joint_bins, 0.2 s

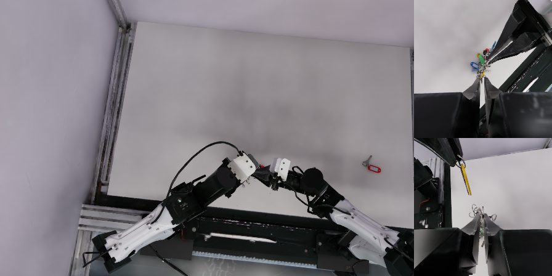R joints 50 75 37 29 -27 -3, 196 48 204, 20 97 -13, 98 -20 -1, 1. L joints -53 55 68 -50 -6 -4, 176 104 282, 56 -58 -59, -72 -70 0, 3. Camera 11 173 1369, 23 3 -97, 11 -99 0

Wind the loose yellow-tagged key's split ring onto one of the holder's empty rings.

135 124 125 128 148 131 0 130 125 123 133 128 136 0
